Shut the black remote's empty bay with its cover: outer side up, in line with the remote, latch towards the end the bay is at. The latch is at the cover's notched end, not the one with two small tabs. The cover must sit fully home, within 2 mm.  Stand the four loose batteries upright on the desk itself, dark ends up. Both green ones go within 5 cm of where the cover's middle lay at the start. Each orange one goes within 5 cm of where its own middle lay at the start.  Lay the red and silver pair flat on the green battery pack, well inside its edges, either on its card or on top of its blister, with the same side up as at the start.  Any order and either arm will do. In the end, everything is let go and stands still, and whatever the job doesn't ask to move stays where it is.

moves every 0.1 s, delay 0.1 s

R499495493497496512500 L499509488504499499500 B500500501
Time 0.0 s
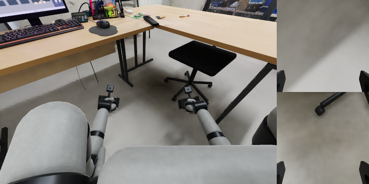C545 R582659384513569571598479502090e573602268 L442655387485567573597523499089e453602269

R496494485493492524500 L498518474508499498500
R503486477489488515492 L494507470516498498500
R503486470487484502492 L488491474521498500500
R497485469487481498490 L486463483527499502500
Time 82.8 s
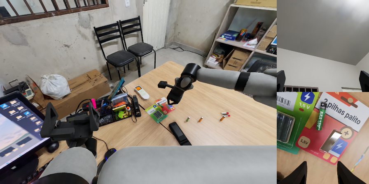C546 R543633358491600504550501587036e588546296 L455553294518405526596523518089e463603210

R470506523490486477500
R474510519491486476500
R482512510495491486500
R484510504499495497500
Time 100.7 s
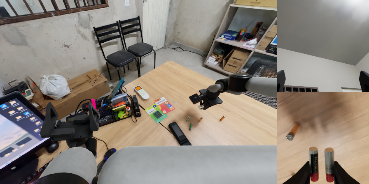C546 R587631345500600501477499597027e615535271 L455553294518405526596523518089e463603210

R470499500500495499490
R461499500500494500490
R467498501500494501490
R472499501500495500490
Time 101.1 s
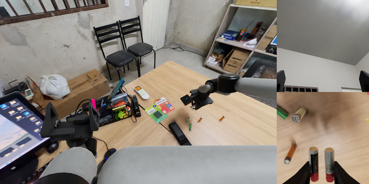C546 R574631345499600501470499595027e613538274 L455553294518405526596523518089e463603210

R469499501500495499490
R460500500500493500490
R467499500500494501490
R471499501500495500490
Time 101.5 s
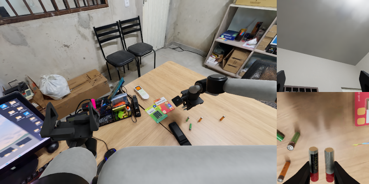C546 R564631345500600501464499593027e610541278 L455553294518405526596523518089e463603210

R470500501500495499490
R460501500500493500490
R470500500500495500490
R473500500500495500490
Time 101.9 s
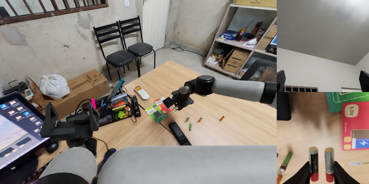C546 R552632345499600501458499591027e606544282 L455553294518405526596523518089e463603210

R470501501500494499490
R461502500500493499490
R470501500500495500490
R476502501500495500490
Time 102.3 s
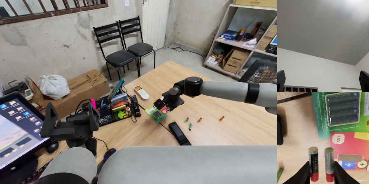C546 R540633345499600501451499587027e602548287 L455553294518405526596523518089e463603210

R482505502500494499490
R480506500500494499490
R478504499500494500490
R484503499500495500490
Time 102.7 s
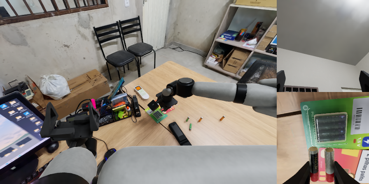C546 R533634345500600501446499584027e597551290 L455553294518405526596523518089e463603210

R489503499500496499490
R491503499500497499490
R494505499
R497506500
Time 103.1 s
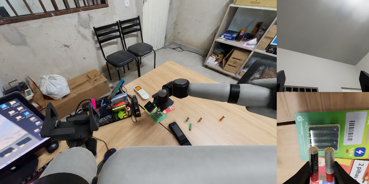C546 R529635346500600502443498582027e595552292 L455553294518405526596523518089e463603210

R499508499
R499509498
R498506498
R497502500
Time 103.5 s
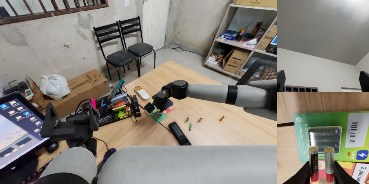C546 R529638345501600501443500582027e594553292 L455553294518405526596523518089e463603210

R497500501
R498500501
R498500501
hold
R498500500
